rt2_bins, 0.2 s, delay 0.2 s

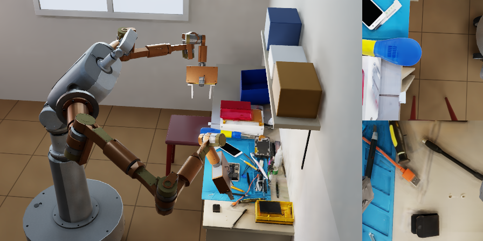R 830 -316 112, 43 1 -90, 2 -100 0, 70. L 681 239 223, 1 -44 -90, -100 -2 0, 79. Base. Camera 730 -1594 1325, -7 82 -56, 100 8 0

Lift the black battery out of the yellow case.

0 128 128 128 128 128 128 44 128 128 128 128 128 128 19 136 129 128
